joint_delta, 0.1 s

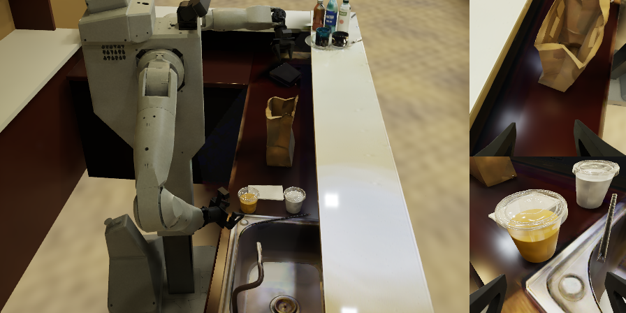R joints 4 -72 75 117 -31 29 -30, 241 -190 241, 76 56 -33, 58 -81 -3, 85. L joints 20 78 -19 -81 34 0 88, 524 522 547, 9 -70 -71, -99 -12 0, 50. Torso joints -199. Base. Head -6 57. Camera 152 -1655 1495, 5 82 -56, 100 -6 0

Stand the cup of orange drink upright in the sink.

R500505501499513497501499 L500500500500500500500499 B500500500
